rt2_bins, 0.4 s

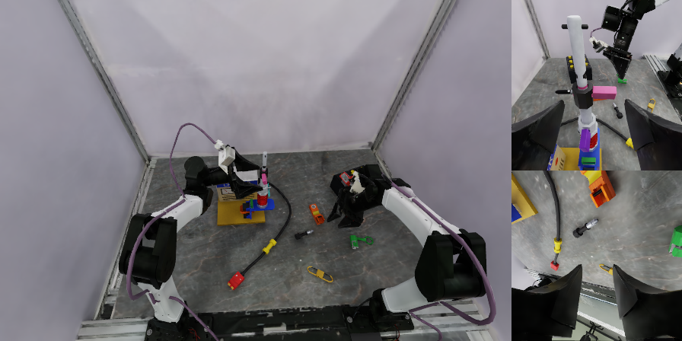R 288 -227 129, 25 38 -89, -33 -83 -45, 42. L 377 46 286, 6 -99 11, -100 -6 0, 86. Camera -123 67 893, 65 -2 -76, -5 -100 -2

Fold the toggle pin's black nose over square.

0 113 76 84 86 170 149 129 127 128 128 128 129 128 0
